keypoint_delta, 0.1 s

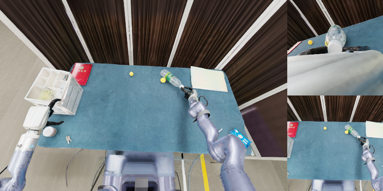R 317 722 447, -57 14 81, 73 52 44, 29, tips -1 93 114, -15 119 140, -18 79 85, -37 77 79, -49 76 65. L -413 579 198, 49 72 49, -11 -50 86, 102, tips 18 68 139, 24 157 142, 28 79 84, 40 80 69, 58 77 63. Camera 794, 3 89 46, 100 -4 0

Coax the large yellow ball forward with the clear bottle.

R492509500510511503466481480t500500500
